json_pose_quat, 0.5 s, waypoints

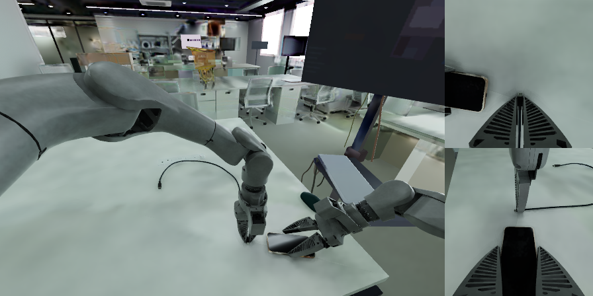R 413 -208 23, 8 70 -71, 99 -11 1, 72. L 433 -67 15, 0 0 -100, -5 100 0, 10. Base. Camera 41 25 607, 87 0 -50, 0 -100 1
{"right": {"position": [0.413, -0.208, 0.023], "rotation": [0.254, -0.688, -0.616, -0.288], "gripper": 0.072}, "left": {"position": [0.433, -0.067, 0.015], "rotation": [0.000, -0.023, 1.000, 0.000], "gripper": 0.010}, "base": [0.000, 0.000, 0.000]}

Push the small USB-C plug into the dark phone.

{"right": {"gripper": 0.032}, "left": {"position": [0.434, -0.071, 0.028], "rotation": [0.003, -0.125, 0.992, -0.001], "gripper": 0.004}}
